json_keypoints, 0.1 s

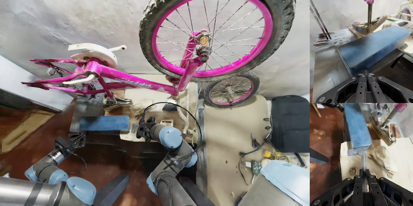R 439 46 120, 22 42 -88, 97 -17 16, 13. L 396 423 25, 70 -43 -57, -52 -85 1, 0. Camera 348 -30 923, 28 3 -96, 4 -100 -2
{"right": {"points": [412.3, -4.6, 225.2, 422.8, 48.6, 116.9, 454.9, 43.1, 122.3]}, "left": {"points": [312.3, 474.3, 93.4, 390.7, 414.1, 24.7, 401.2, 431.1, 24.6]}}

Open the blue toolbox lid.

{"right": {"points": [412.2, -4.7, 225.2, 429.1, 47.5, 117.9, 448.6, 44.1, 121.2]}, "left": {"points": [314.6, 474.8, 104.5, 393.0, 414.6, 35.8, 403.7, 432.0, 35.7]}}
